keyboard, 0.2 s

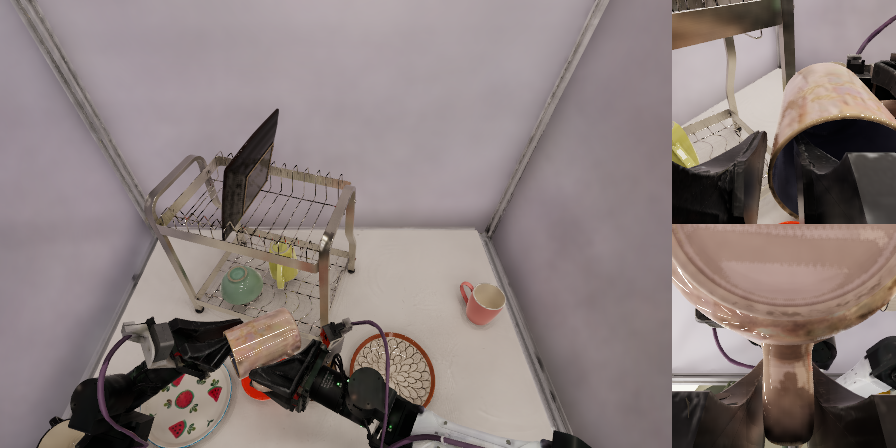R -132 587 207, -91 -7 42, -11 99 -8, 19. L -185 570 284, 80 -28 53, 56 4 -83, 18. Camera 877, 0 72 69, 100 0 0

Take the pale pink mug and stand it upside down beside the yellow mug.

R> a1 x19 L> z16
